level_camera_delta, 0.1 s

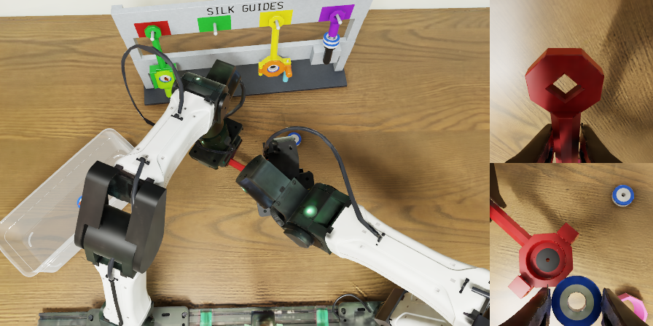R 66 761 219, -7 85 52, 99 -2 16, 33. L -37 820 285, 18 98 -11, 51 1 86, 14. Camera 904, 0 95 32, 100 0 0

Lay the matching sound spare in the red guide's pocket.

R469503509507511504467 L500500500500500500486
